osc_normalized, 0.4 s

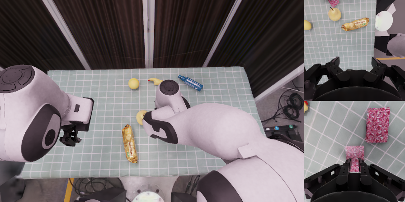R 487 -33 34, 2 1 -100, -81 -59 -2, 20. L 329 260 305, -2 0 -100, -100 -3 2, 85. Camera 196 3 901, 39 3 -92, 8 -100 0

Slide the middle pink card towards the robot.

[-0.001, -0.003, 0.015, -0.005, -0.006, 0.002, 0.54, 0.000, 0.000, 0.000, 0.000, 0.000, 0.000, -1.00]
